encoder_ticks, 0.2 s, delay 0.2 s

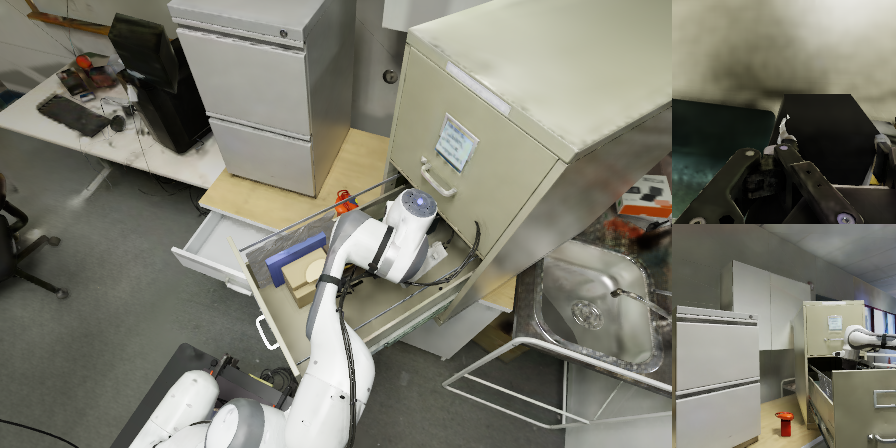R joints 88 -50 -85 -87 -43 90 -63, 563 -274 263, 9 15 -98, -88 47 -1, 54. Camera 109 -350 1113, 51 24 -83, 42 -91 0
3055,1475,1077,1056,1562,3067,1335,54

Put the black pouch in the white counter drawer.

3040,1489,1101,1061,1566,3064,1337,15
